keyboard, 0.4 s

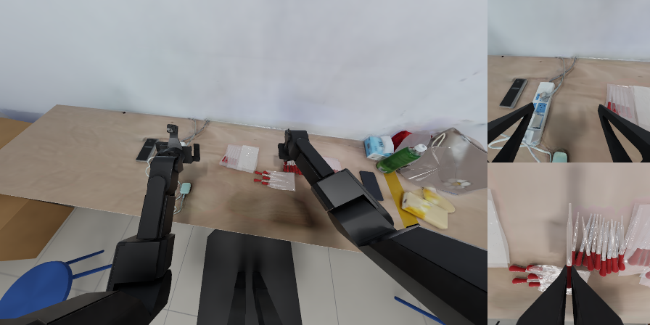R 200 575 345, 1 100 3, 100 -1 -4, 5. L -247 446 335, -9 54 84, 99 13 2, 99. Base. Camera 643, -1 87 50, 100 1 0

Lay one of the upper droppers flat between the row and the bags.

R> a76 f7 w24 i5 e4 x3
